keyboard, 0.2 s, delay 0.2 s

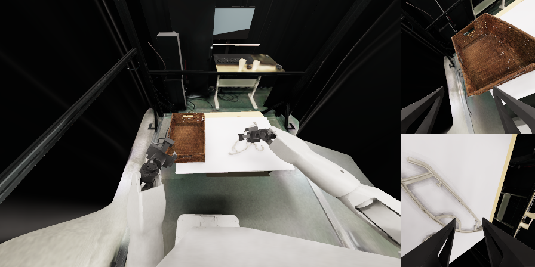R 323 640 470, -17 81 56, -16 -59 79, 51. L -186 528 293, 2 59 81, 85 42 -32, 90. Camera 744, 0 80 60, 100 0 0

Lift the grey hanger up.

R> d38 f14 w21 k5 q14 l11 x1 L> x1
